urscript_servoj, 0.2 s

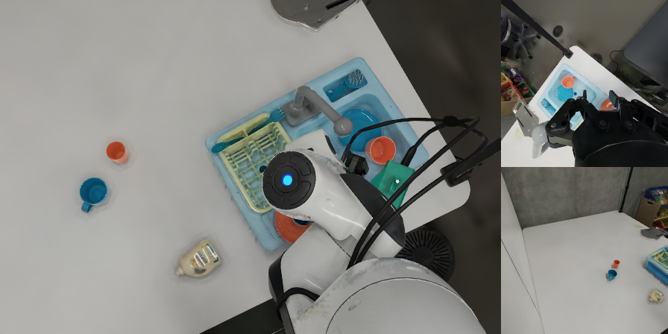R joints -13 5 -21 -150 -55 153 -19, 346 -280 223, -10 -41 -91, -63 73 -26, 57. Camera 284 -49 1097, 22 -11 -97, -45 -89 0
servoj([-0.2193, 0.0926, -0.3724, -2.6191, -0.9643, 2.6774, -0.3400])
rq_move(91)

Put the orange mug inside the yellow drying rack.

servoj([-0.3088, 0.1994, -0.3660, -2.5348, -0.6546, 2.7605, -0.5080])
rq_move(92)
